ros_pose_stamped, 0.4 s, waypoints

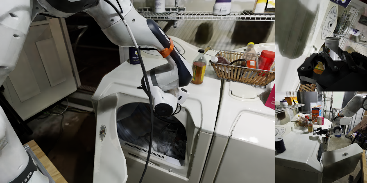R 740 -62 76, 90 44 -5, -13 36 92, 41. Camera 38 -449 452, 63 57 -52, 65 -76 -3
pose: {position: {x: 0.7401, y: -0.0615, z: 0.0757}, orientation: {x: 0.258, y: 0.676, z: 0.504, w: 0.471}}
gripper: {position: 0.0409}

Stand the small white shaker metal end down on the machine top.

pose: {position: {x: 0.7236, y: -0.0113, z: 0.0949}, orientation: {x: 0.105, y: 0.701, z: 0.403, w: 0.579}}
gripper: {position: 0.0010}
